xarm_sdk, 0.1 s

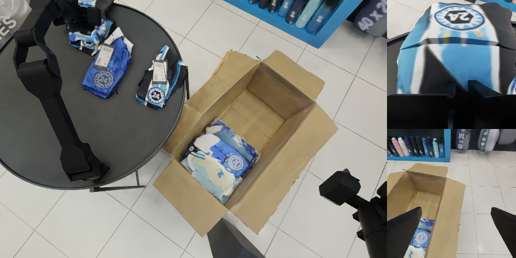R 347 -308 287, 76 0 -65, 2 -100 2, 86. L 453 732 50, 50 33 -80, 48 -88 -6, 7. Camera 147 0 753, 21 14 -97, 55 -84 0
right.set_servo_cartesian([347.3, -308.1, 286.9, 178.1, -49.2, 2.5])
right.set_gripper_position(850)
left.set_servo_cartesian([453.2, 731.9, 50.3, -175.4, -36.3, 25.8])
left.set_gripper_position(67)

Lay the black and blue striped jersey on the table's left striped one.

right.set_servo_cartesian([347.4, -308.1, 287.0, 178.1, -49.3, 2.5])
left.set_servo_cartesian([453.3, 731.8, 49.9, -175.4, -36.4, 25.8])
left.set_gripper_position(243)
